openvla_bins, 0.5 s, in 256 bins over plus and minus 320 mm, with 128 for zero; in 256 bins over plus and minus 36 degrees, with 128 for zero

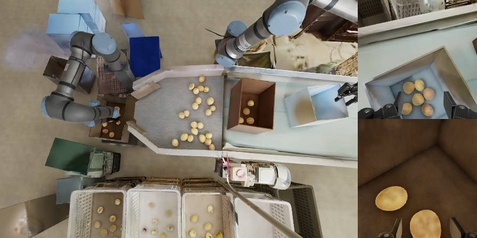R -545 -35 1728, 39 -18 90, 73 66 -18, 66. L 815 -86 977, -22 53 82, -94 -35 -2, 58. Camera 1725, -1 -19 -98

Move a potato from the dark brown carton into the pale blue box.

128 127 123 128 128 128 3 128 128 128 128 128 128 168
